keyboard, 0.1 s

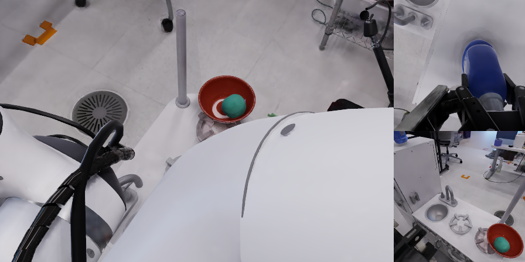R -244 630 180, -17 99 2, -13 0 -99, 43. Camera 1088, 0 86 51, 100 0 0

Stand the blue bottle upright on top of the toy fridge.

> z29
